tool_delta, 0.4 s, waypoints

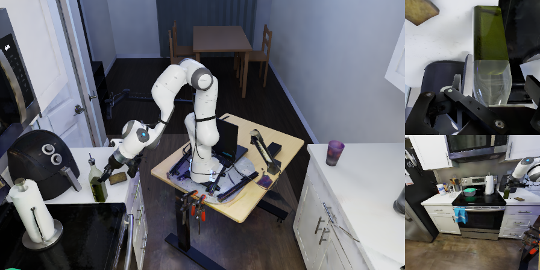R -493 997 1125, -67 74 6, -8 0 -100, 88. Camera 1160, 0 56 83, 100 0 0

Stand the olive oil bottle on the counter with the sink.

R493503527500500500501
